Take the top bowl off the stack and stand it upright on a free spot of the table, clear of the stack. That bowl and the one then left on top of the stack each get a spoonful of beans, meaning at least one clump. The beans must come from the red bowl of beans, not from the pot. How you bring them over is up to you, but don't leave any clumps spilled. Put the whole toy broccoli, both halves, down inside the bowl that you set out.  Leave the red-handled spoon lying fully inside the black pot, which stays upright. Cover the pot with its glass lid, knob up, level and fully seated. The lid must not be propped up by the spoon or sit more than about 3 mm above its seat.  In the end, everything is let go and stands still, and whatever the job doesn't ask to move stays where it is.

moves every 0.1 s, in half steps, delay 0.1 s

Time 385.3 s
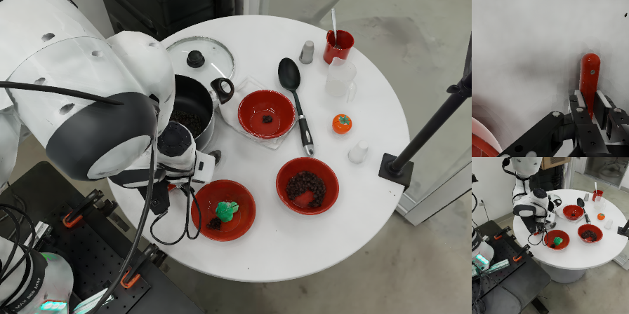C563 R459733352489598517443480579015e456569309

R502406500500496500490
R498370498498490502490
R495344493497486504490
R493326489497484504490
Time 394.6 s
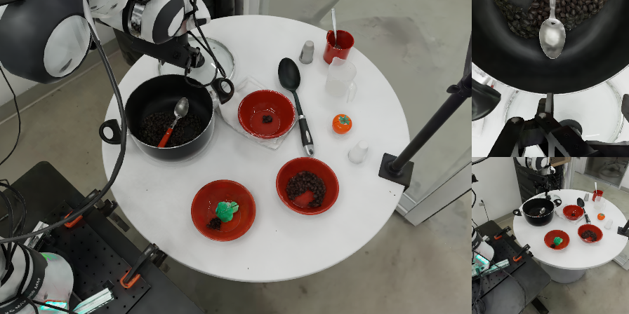C563 R458700426490599506407489535071e434566331

R533510581491502491500
R538508594491502491500
R532510575493502491500
R530518573493502491500
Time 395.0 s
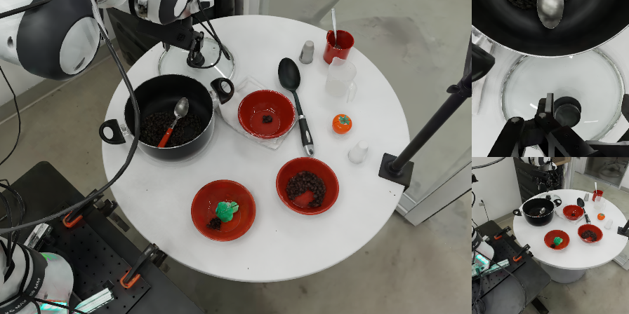C563 R461698437492600505407491535071e434571336

R529526567491502489500
R530528563491502489500
R528528560491502489500
R525526552491502489500
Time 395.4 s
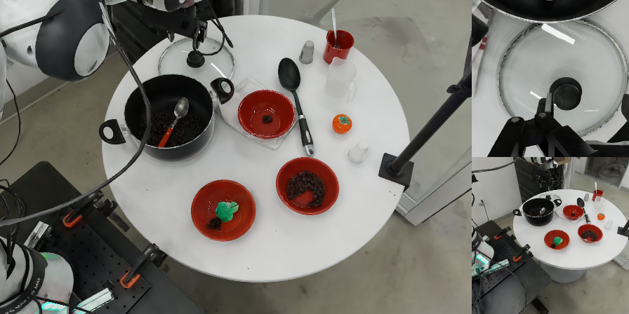C563 R463698445494600504407492535071e433578341

R523522537493502489500
R521526527493502489500
R518528519493502489500
R516530514491502489500
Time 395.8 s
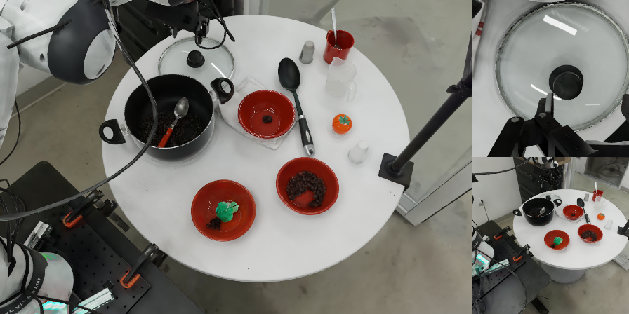C563 R465700450495600504407494535071e433584344

R514532512491502489500
R513532512491502489500
R513530512493502489500
R511524510493502491500
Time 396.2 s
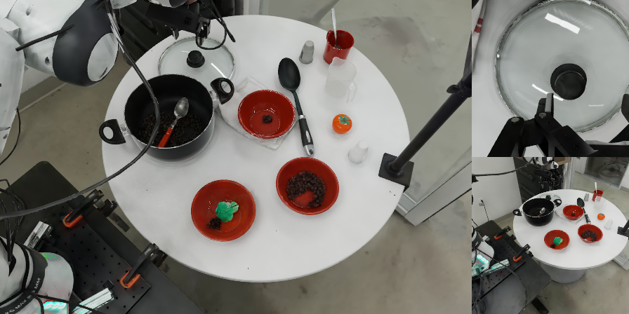C563 R465703452496600503407496536071e433587346

R511518508493502491500
R511514506493502491500
R512512504493500491500
R510512501493500491500
